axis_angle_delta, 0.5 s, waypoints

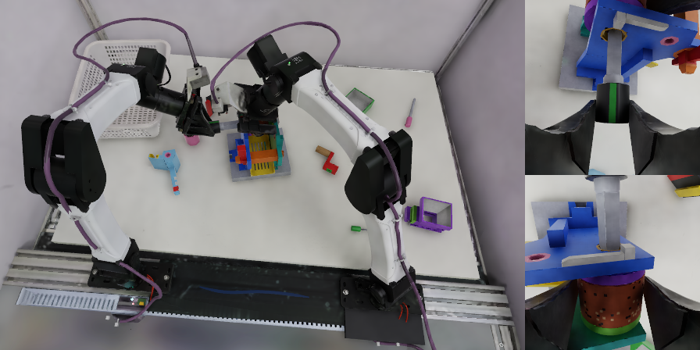R 382 33 160, 13 51 -85, 94 20 26, 68. L 358 145 153, 10 -87 -49, -92 -27 28, 32. Camera -122 -14 829, 46 2 -89, 7 -100 1

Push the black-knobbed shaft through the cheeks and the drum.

right position: 0.0 0.0 0.0; gripper: 2.6
left position: 0.6 -1.2 -0.1; rotation: 0.71 -0.70 -0.09 0.5; gripper: 0.0
